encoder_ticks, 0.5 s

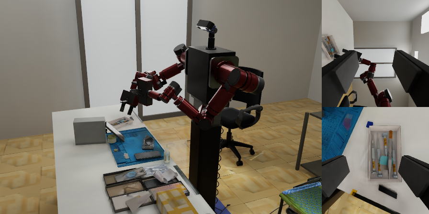R joints 148 -67 23 90 46 -77 -146, 497 -298 95, 40 18 -90, 41 -91 0, 77. L joints -112 -112 118 -100 -45 55 -52, 503 -4 356, 34 -94 1, 0 1 100, 52. Camera 953 1673 862, -33 -88 -34, -94 35 0
3734,1288,2313,3067,2573,1175,390,77,774,777,3394,905,1535,2673,1462,52

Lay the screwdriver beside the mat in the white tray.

done
